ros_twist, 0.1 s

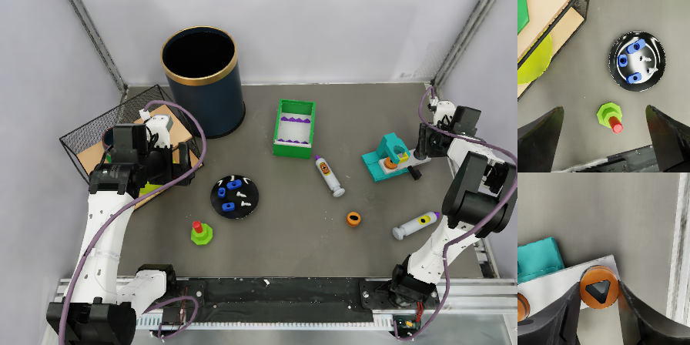R 426 -451 60, 66 1 -75, 3 -100 2, 38. L 259 266 224, 64 -23 -74, -17 -97 16, 88. Camera -157 31 965, 48 3 -87, 1 -100 -3

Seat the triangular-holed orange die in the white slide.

right_twist: {linear: {x: -0.004, y: -0.005, z: -0.012}, angular: {x: 0.00, y: 0.00, z: 0.00}}
right_gripper: {position: 0.000}
left_twist: {linear: {x: 0.000, y: 0.000, z: 0.000}, angular: {x: 0.00, y: 0.00, z: 0.00}}
left_gripper: {position: 0.088}
